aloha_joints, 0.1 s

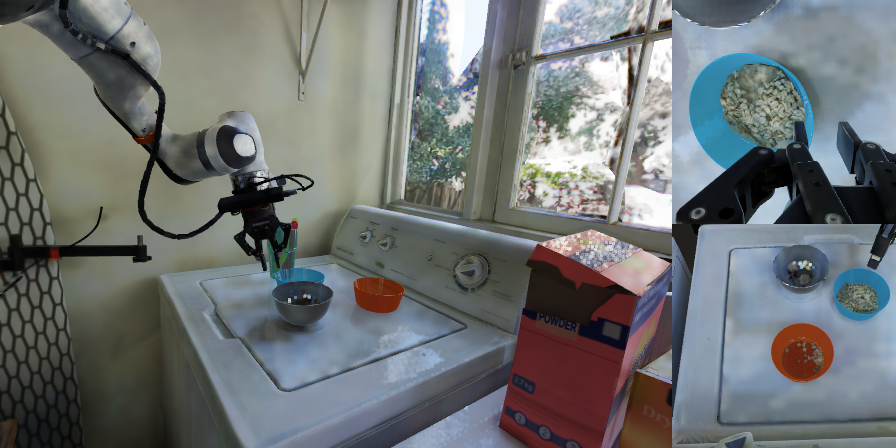R joints 25 10 2 -115 -19 131 -21, 572 235 87, 22 -15 -96, -83 49 -26, 25. Camera 252 -489 326, 56 81 -17, 83 -56 6
[0.428, 0.168, 0.037, -2.003, -0.336, 2.280, -0.365, 0.30]

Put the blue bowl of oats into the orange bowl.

[0.420, 0.190, 0.032, -2.021, -0.348, 2.344, -0.349, 0.29]
